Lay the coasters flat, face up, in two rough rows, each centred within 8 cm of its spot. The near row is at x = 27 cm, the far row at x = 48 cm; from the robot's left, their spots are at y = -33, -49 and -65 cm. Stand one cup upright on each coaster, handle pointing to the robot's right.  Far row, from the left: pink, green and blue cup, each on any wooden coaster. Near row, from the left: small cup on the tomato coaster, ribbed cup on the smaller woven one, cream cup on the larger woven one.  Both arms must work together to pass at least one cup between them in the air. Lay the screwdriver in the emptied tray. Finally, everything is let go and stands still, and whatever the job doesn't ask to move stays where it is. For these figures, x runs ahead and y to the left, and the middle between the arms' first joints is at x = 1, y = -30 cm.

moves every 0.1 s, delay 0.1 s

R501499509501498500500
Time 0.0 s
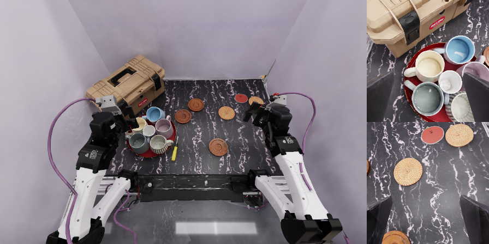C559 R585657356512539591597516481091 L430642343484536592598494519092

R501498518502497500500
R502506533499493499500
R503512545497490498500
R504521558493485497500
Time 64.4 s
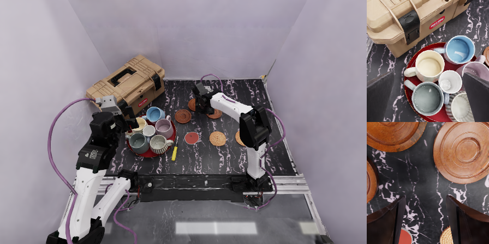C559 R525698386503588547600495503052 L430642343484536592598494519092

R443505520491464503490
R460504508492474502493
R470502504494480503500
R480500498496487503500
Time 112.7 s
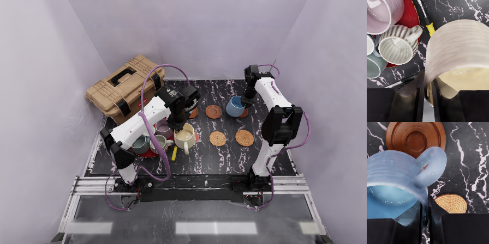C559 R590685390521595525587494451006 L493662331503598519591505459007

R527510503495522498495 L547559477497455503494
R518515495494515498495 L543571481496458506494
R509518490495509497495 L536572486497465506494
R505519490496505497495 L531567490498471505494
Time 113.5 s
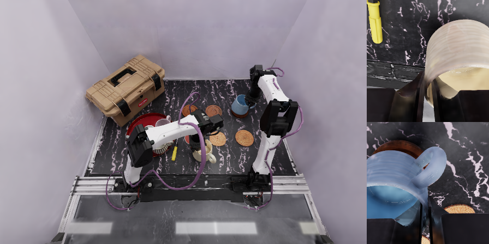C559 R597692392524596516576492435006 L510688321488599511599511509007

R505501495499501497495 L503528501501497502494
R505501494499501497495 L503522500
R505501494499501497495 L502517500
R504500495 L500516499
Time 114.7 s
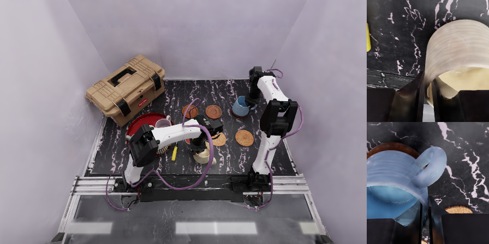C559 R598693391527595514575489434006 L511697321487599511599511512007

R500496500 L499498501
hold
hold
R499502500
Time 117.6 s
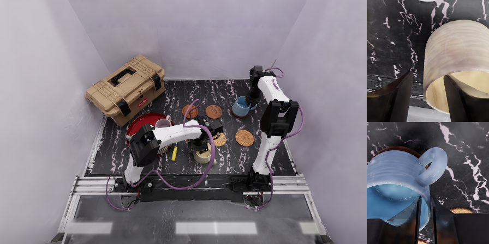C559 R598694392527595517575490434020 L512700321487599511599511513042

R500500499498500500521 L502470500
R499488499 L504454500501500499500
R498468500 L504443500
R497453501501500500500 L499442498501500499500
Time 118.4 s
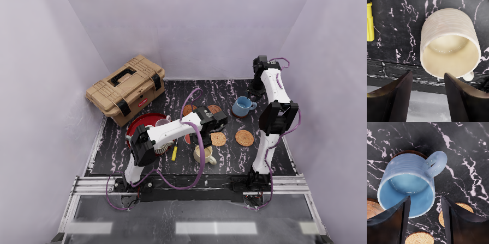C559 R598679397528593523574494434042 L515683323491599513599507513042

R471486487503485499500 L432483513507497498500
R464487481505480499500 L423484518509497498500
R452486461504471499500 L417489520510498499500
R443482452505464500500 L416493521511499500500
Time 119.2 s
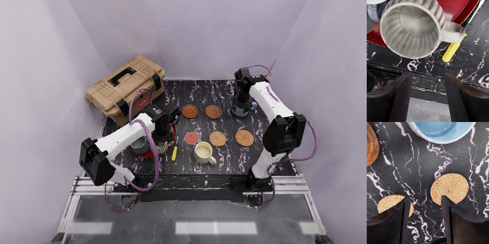C559 R570679370515594531598490483042 L463682330487597520596507526042

R433503441502453502500 L415498523512503504500
R433503441502454502500 L414498521510504505500
R434503441502455503500 L422499515507505506500
R434503441501455503500 L432499510505507505500
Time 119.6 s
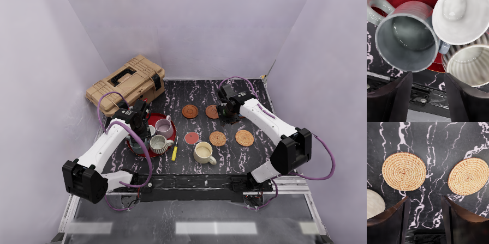C559 R552681353502594533597490523042 L439683334484595525594508533042

R442504446501459502500 L453499505503509503500
R449504450500464502500 L468499502502509502500
R464503462500473502500 L484497503503509501500
R475501470499479502500 L494496504503507500500
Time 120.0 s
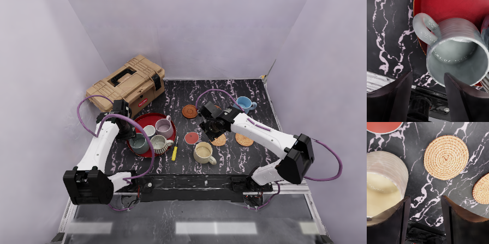C559 R534683337489595531579490560042 L423684334481595524594511531042

R487499482500487502500 L499495505504505499500
R494497489500492502500 L500495505504503499500
R498497493500495502500 L500495505505502499500
R499497494500496502500 L500495505505501499500
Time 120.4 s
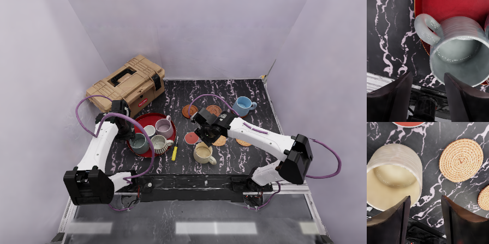C559 R530684332486595529572490569042 L422684334482595525596511526042

R499497494500496503500 L500495505504500499500
R499497494500497503500 L500496503
R499497495500497502500 L500498502
R498497497
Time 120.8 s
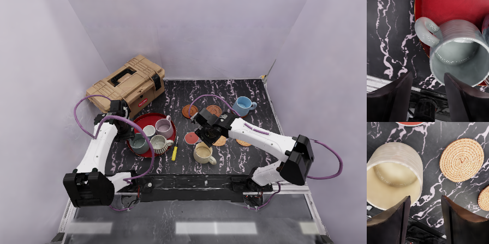C559 R530684331485595529571490570042 L422683334482594528596510526042

R498499498
hold
hold
hold
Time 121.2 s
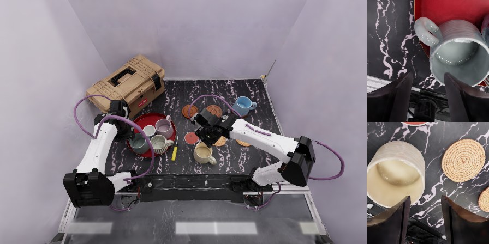C559 R530683331483594528570491571042 L422683334482594528596510526042

hold
R499503499500498500500 L502503501501499500500
R497506498500496501500 L503506502502498500500
R497514498500495501500 L502517501
R497519499500495501500 L500528499
R498524502501497502500 L499536497
R498526504502498502500 L498537499
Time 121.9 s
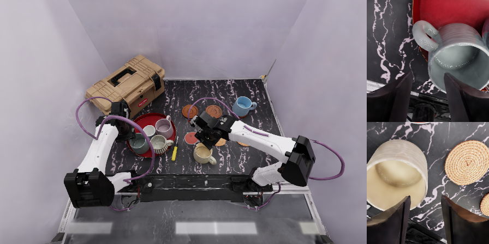C559 R530688330483595527567491574042 L422688335482594528596510527042

R498526506502499502500 L498529502
R497525507 L498524503
R496519508502500503500 L499515503502499500486
R497517507 L500510502501500500486
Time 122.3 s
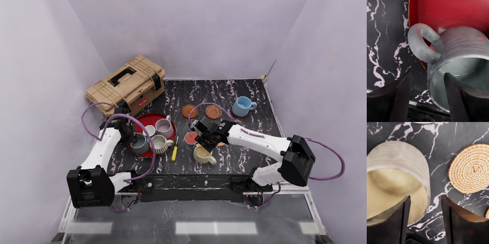C559 R530696329481594527566491575042 L422696334482594529595509528041

R498512506501501501486 L500507499499500500489
R498508505500501500486 L500506497
R499505504500501499489 L500507496498500500482
R501505503 L500507495498500500482
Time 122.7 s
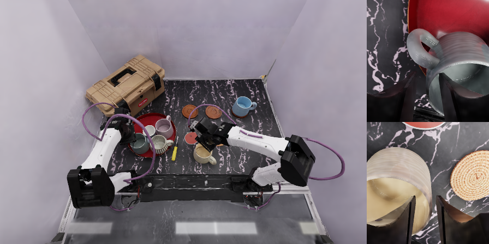C559 R529698330479594528565492575028 L422696336482593531595509528026

R501505503499501499482 L500507495498500500484
R502505504499501499482 L500505496498500500495
R501504503499501499484 L499503497498500501491
R501502501499501499495 L500503498499499500494
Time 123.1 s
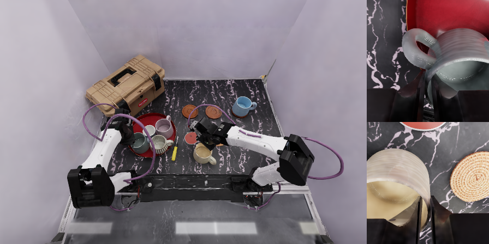C559 R529699331480594528565491575010 L422697335482594530596509528006

R500501500499500500492 L500498498499499500495
R500501499499500500494 L500492498499499500495
R500498499499501500494 L500480498
R500494499499501500494 L500468498
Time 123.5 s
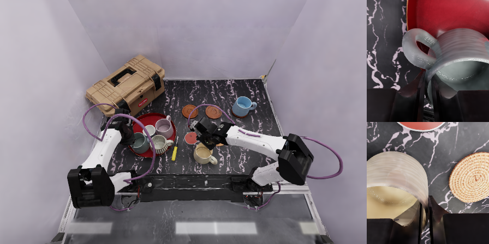C559 R529699331480594528565491575007 L422697335482594530596509528006

R500486499 L500451499
R500478500 L500438501
R500470500 L500436503
R498463501 L501441503
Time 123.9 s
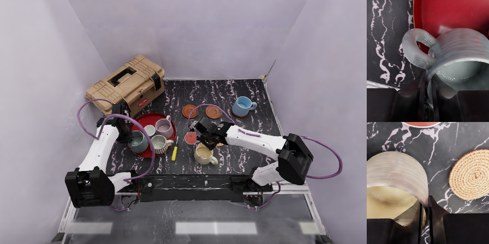C559 R530698330482595527565491575007 L421687334482594527596510528006

R497465502 L501455500
R498469501 L502465499
R499476500 L502475499
R499480500502500503494 L502480501
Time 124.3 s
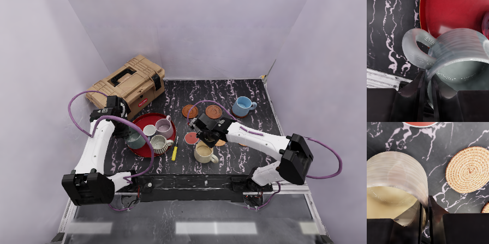C559 R530692331483595526565491575007 L421676334482595526596511527006

R498482501502500503494 L502483503504500499495
R497482502503500504494 L501484505505500499495
R496482503503500504494 L501483507505500500495
R496482503503500504494 L501483508506500500495
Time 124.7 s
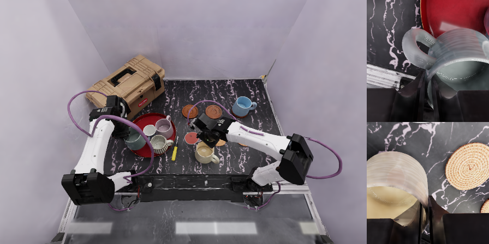C559 R530692330484595525565491575007 L421676333482595524596511527006

R496483503503500504494 L501485507505500500495
R497486502502500504494 L502490505504500499495
R499492501 L502496501
hold
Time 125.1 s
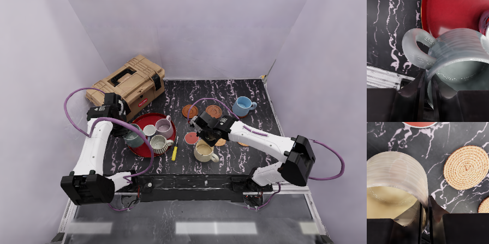C559 R529688331481594528565491575007 L421672335481594528595510528006

R500502500
R499503500
R499502500
R499502500
R499502500
R499502500
R499502500
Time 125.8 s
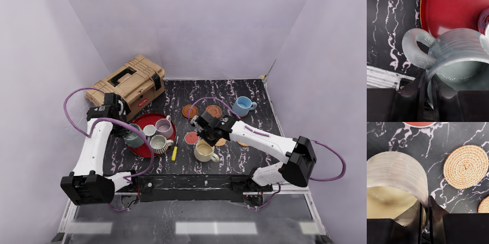C559 R529687331480594528566492575007 L422672335482594528595510528006

R499502500
R499502501
R499502501
R506502504500498500494 L506499501500502501495
R512501507500495500494 L512497500500505501495
R527501514500490499494 L525493499500510501495
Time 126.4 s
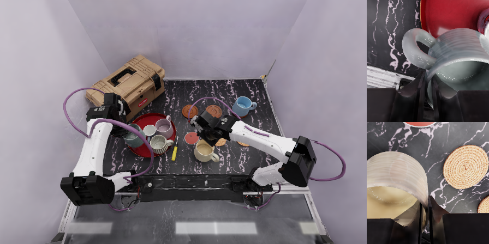C559 R530687331480594527565492576007 L422672335482594529596510528006

R539500519501485499494 L536489497499515500495
R555499525501477499494 L550486495499521501495
R565498527501471499494 L559486494499525501495
R569498528501465499494 L568492493499527502495
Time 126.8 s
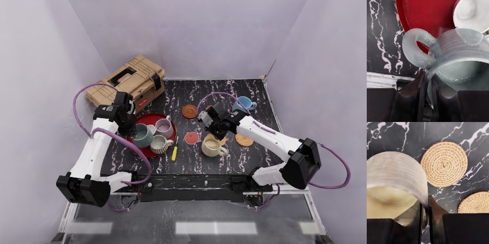C559 R542687340478594526558492581007 L435668335489594533599508509006

R570501524499461498494 L571498494498528502495
R568502521498458498494 L571503496497528503495
R564500522497457499494 L571505497498528504495
R556501523498458500494 L576503501501528502495
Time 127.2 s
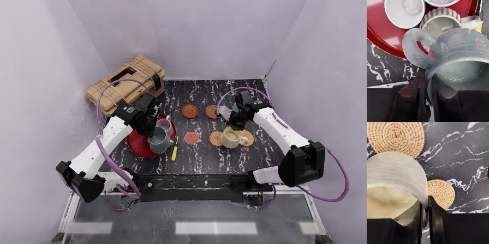C559 R570686354474595519533490594007 L462667332503594533595508470006

R549502521498460501494 L581501505504529500495
R530512508497468502494 L576511504503528500495
R515520498496476502494 L569522501502528502495
R501524489496484503494 L558540498500526504495
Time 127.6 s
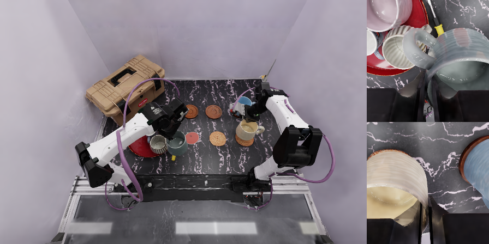C559 R586688363472595514507488599007 L485669331512594531582508444006

R493524487495489504494 L551551496499525505495
R493522485494494504494 L543554499500522503495
R494517486494497503494 L535557500500518502495
R494512487495498503494 L522551500500513502495
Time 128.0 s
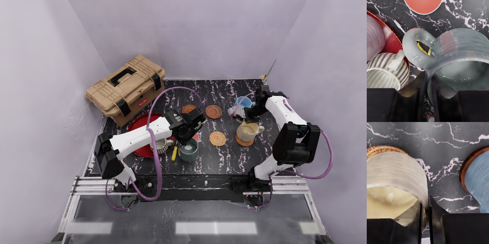C559 R585692363470595511498488599006 L498682329515595527568510428006

R495509487495499503494 L515544501500509501495
R495509486494499503494 L508536501501506501495
R495509485494499503494 L504532501501505501495
R496508486494500502494 L502525500500504501495
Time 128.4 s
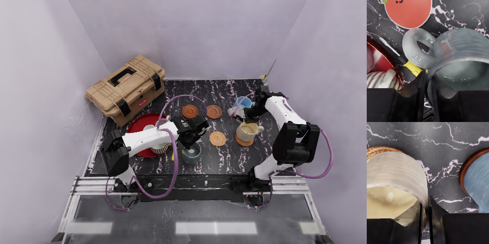C559 R584692363469594511497488599006 L502690329517595527565510424006

R497506488495500502494 L500520499500504502495
R498503493497500501494 L500515498500503502495
R499501495 L499514498499503503495
R499500496 L497514497499503504495
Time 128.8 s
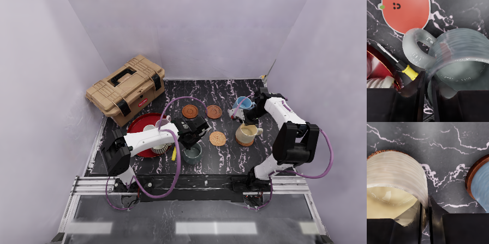C559 R584694361467594508497491600006 L503692330519594528564510424006

R500500497 L496514496499503504495
L496513496499503504495
L496509497499502503495
L499503500
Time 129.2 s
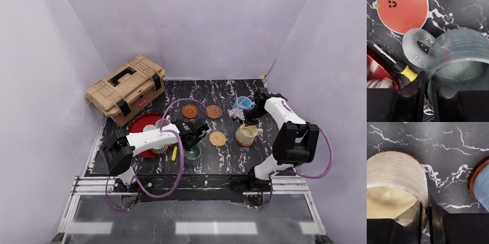C559 R583694360467594507497492600006 L502696329516595526562511423006

hold
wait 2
R500504501 L500503501
R500508501502500499494 L501506502
R500511502 L501510501
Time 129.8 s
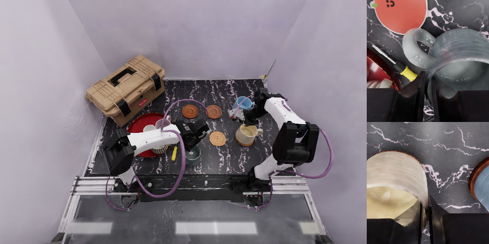C559 R583694359467594506497493600006 L502696329516595526561511422006

R501511504 L500513501
R502505509504501499494 L498511500
R502503510505501499494 L498508500
R502502510505500499514 L497507499500499502514
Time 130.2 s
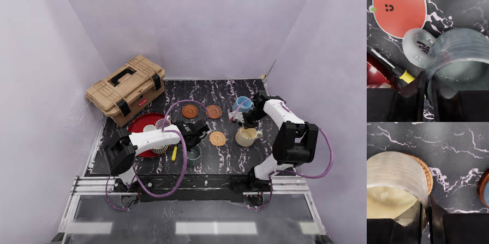C559 R583697357467594504497495600006 L503698330517595527562511422006

R502502510505500499500 L496507499
R502502510504500499506 L496507498499499502506
R501502510504500499495 L495507498499499502495
R501501508503500499524 L495506498499499503525
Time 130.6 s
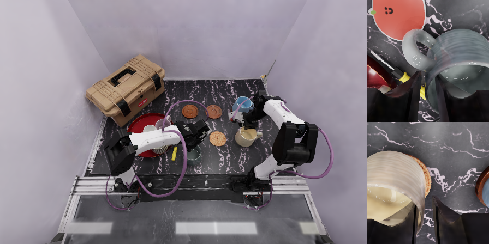C559 R583697358467594505497494600016 L503698330518595527562510422016

R501501507503500499528 L496503499499500502529
R502493504502501499521 L498493499500500501521
R501486498 L499483498
R501470493 L501465497
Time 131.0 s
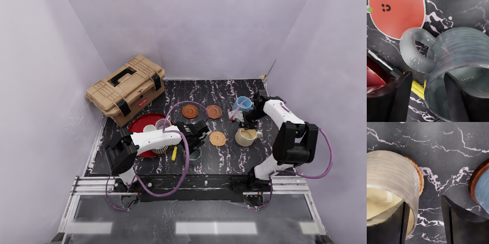C559 R583697361467594509497490599042 L502700329516595526561511422042

R501454492 L503447496
R498440491 L503434498
R495435487500502499500 L496432499
R478449488503507500500 L475449507500498499500
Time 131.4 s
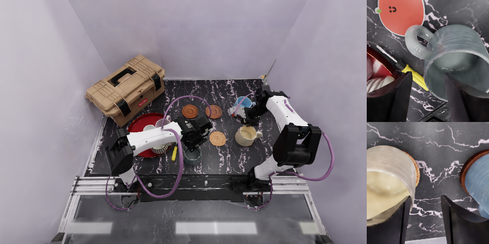C559 R584687362467594511497488599042 L505689329517595526561511421042

R462463491506511501500 L459462515500498497500
R439482479502517503500 L435477524499498497500
R428495469498523504500 L419487530497499497500
R426505460494528504500 L413495530496502498500
